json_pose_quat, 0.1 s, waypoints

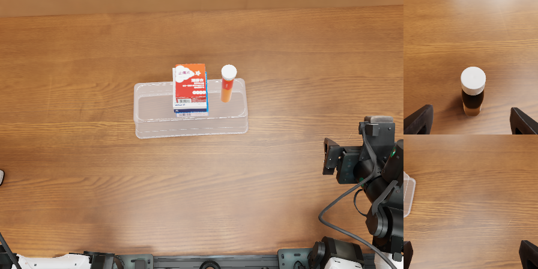R 235 -280 235, 76 0 -65, 0 -100 0, 93. L 186 577 142, 83 -7 -56, -8 -100 1, 65. Camera 30 31 907, 33 -1 -94, -3 -100 0
{"right": {"position": [0.235, -0.280, 0.235], "rotation": [0.000, -0.908, -0.002, -0.419], "gripper": 0.093}, "left": {"position": [0.186, 0.577, 0.142], "rotation": [0.023, 0.882, -0.035, 0.469], "gripper": 0.065}}

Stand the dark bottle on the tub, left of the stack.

{"right": {"position": [0.236, -0.280, 0.234], "rotation": [-0.002, -0.909, 0.000, -0.417], "gripper": 0.094}, "left": {"position": [0.202, 0.576, 0.119], "rotation": [0.026, 0.883, -0.031, 0.467]}}
